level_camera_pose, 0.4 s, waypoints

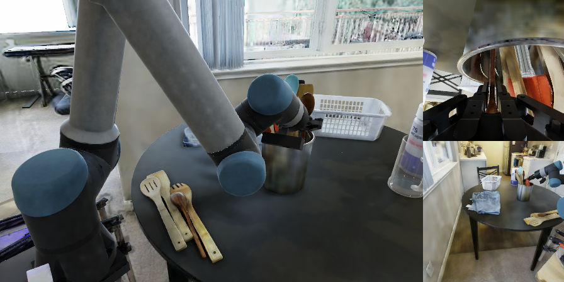R 238 325 710, 48 55 68, -84 7 54, 10. Camera 506, -1 45 89, 100 3 0
R560581428548555568416507554010

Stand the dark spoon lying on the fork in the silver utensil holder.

R559582427548556568416507554028
